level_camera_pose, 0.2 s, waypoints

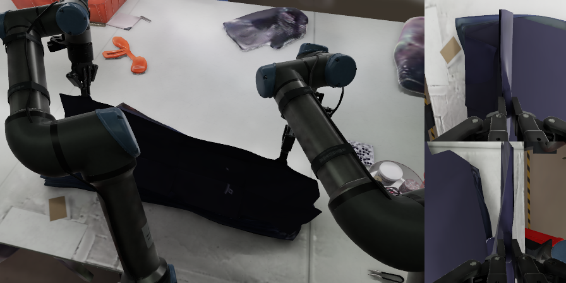R 209 723 508, -20 79 -58, -24 -61 -76, 9. L -433 702 766, -12 94 -32, 30 34 89, 9. Camera 1007, 0 79 62, 100 0 0
R552681377480579442476439424009 L392675441488594468530534589009

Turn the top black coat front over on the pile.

R553683380480579442476439424000 L393679444489594469530533589000
